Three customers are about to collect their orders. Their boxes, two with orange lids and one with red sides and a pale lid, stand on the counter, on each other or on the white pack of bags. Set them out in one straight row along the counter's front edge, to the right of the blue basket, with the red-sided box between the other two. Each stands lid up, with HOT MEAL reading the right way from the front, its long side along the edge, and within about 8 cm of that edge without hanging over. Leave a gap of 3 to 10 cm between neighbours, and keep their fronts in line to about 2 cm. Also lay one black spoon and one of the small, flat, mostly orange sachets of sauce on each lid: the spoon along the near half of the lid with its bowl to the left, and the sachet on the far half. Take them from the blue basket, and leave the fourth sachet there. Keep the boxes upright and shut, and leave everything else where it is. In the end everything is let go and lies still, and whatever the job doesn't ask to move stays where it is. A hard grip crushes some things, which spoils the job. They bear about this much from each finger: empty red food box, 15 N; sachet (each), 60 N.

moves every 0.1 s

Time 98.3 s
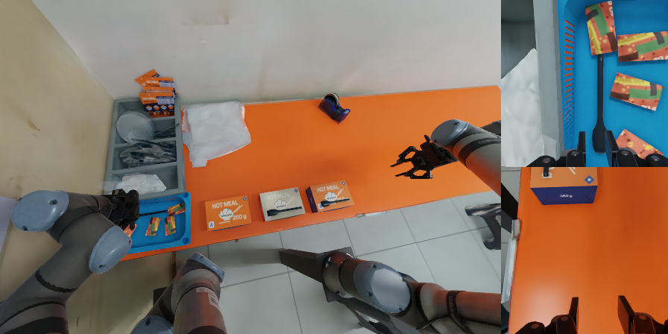C567 R667659321467594494483500598041 L409668278497599515518515403022

L500524500504501501500
L501525500505501501500
L501525500505501501500
L501522500504501501500
L500522500
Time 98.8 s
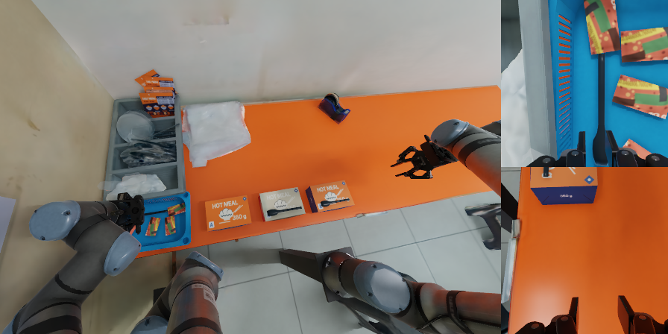C567 R667659321467594494483500598041 L409675277496598519517520403022

L500522500
L500523500
L500524500
L500525500
L500525500
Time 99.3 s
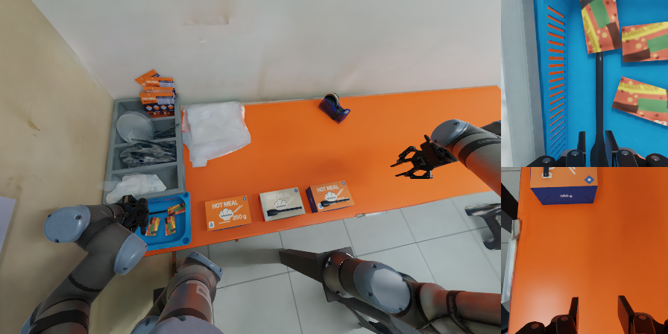C567 R667659321467594494483500598041 L409682277496598520517521404022

L500525500
L500521500
L500517501
L500513501
L500510501
